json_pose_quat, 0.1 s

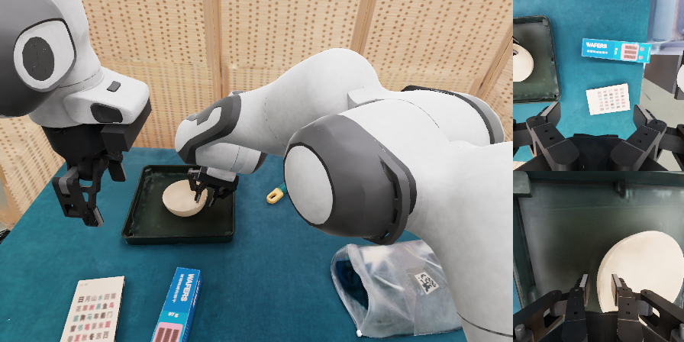R 617 177 41, -2 35 -94, -5 94 35, 27. L 335 252 319, 2 1 -100, -100 -1 -2, 85. Camera 8 16 670, 76 3 -65, 6 -100 3
{"right": {"position": [0.617, 0.177, 0.041], "rotation": [0.004, 0.028, -0.984, -0.176], "gripper": 0.027}, "left": {"position": [0.335, 0.252, 0.319], "rotation": [0.011, -0.712, 0.702, -0.005], "gripper": 0.085}}

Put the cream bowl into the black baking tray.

{"right": {"position": [0.616, 0.175, 0.053], "rotation": [0.005, 0.028, -0.984, -0.176], "gripper": 0.036}}
